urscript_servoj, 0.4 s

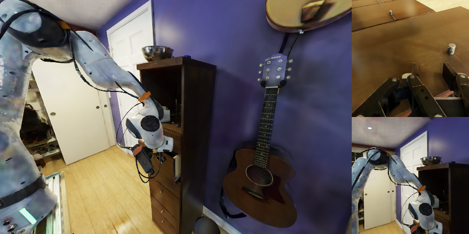R joints 3 21 -26 -135 75 140 -81, 500 -133 60, 36 40 -84, -1 90 43, 39. Camera 163 -601 489, 69 66 -30, 69 -73 0
servoj([0.0599, 0.3582, -0.4597, -2.3584, 1.3096, 2.4424, -1.4133])
rq_move(141)

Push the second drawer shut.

servoj([0.0378, 0.4403, -0.4304, -2.2473, 1.3698, 2.4121, -1.4539])
rq_move(140)
